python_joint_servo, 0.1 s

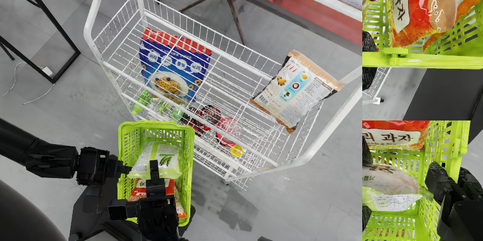R joints -41 -43 121 -122 26 60 -1, 198 -49 -79, 42 42 -80, 66 47 59, 48. L joints -18 39 -90 -107 -73 23 -57, 143 40 -133, 14 -18 -97, -37 90 -22, 7. Camera 191 -163 749, 24 15 -96, 52 -85 0
right.servo_j([-0.719, -0.742, 2.118, -2.123, 0.447, 1.050, -0.009])
right.gripper.move(0.048)
left.servo_j([-0.311, 0.676, -1.576, -1.866, -1.280, 0.394, -0.999])
left.gripper.move(0.007)

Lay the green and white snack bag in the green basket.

right.servo_j([-0.717, -0.737, 2.114, -2.111, 0.442, 1.040, -0.013])
right.gripper.move(0.043)
left.gripper.move(0.000)
